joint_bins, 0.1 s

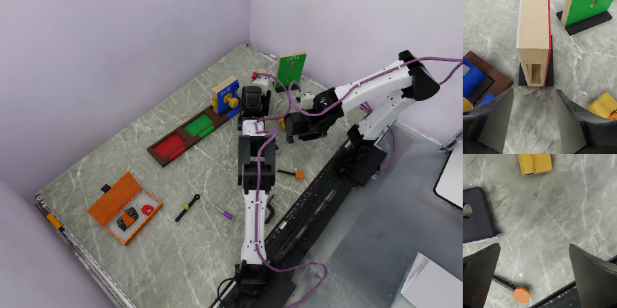R joints 51 75 46 -59 36 86, 183 -192 82, 48 -34 -81, -58 -81 0, 88. L joints -50 138 101 16 10 4, 405 -217 80, 46 -82 -35, -87 -50 1, 54. Camera -47 446 939, 36 -41 -84, -75 -67 0

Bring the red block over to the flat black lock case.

128 128 128 128 128 128 250 128 128 129 128 128 128 153
